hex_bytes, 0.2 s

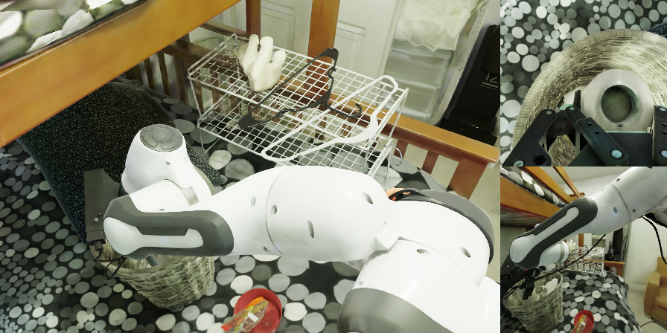R -269 752 550, -37 92 11, -24 -21 95, 65. Camera 1000, 0 70 71, 100 0 0

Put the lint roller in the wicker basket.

7D68008B084B804835B61
